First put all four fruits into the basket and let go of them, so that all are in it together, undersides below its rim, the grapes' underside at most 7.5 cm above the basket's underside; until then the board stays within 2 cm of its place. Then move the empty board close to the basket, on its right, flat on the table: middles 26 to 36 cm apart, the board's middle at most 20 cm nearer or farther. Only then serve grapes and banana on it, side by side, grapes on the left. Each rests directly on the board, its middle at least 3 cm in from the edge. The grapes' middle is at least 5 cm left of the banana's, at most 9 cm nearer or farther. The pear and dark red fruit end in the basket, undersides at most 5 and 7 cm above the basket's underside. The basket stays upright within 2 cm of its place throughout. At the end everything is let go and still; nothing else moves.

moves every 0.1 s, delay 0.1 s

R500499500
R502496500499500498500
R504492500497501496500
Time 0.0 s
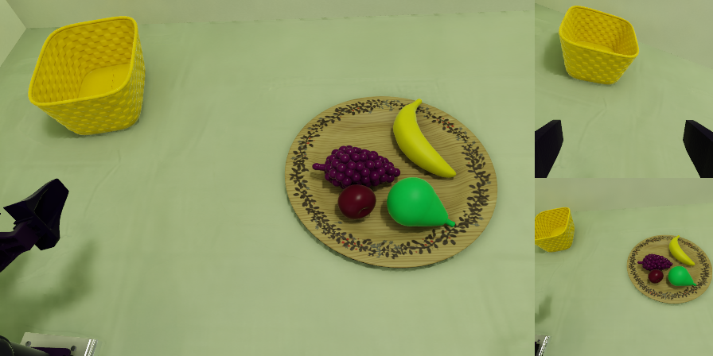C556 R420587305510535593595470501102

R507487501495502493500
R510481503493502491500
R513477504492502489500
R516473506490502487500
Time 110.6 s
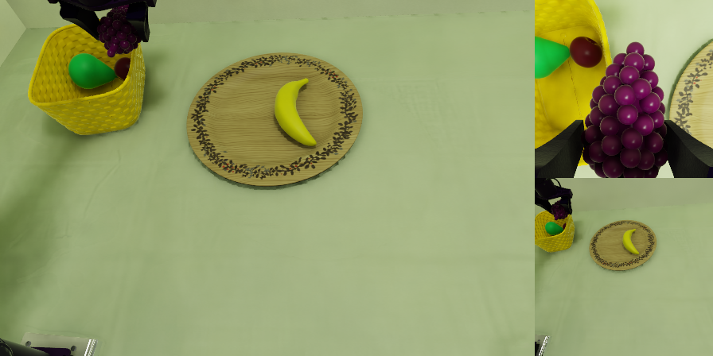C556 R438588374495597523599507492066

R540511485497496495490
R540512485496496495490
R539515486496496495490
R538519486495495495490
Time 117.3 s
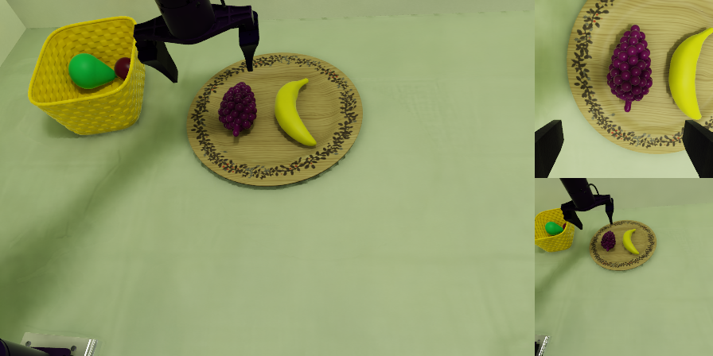C556 R471590354506599514600494503101

done
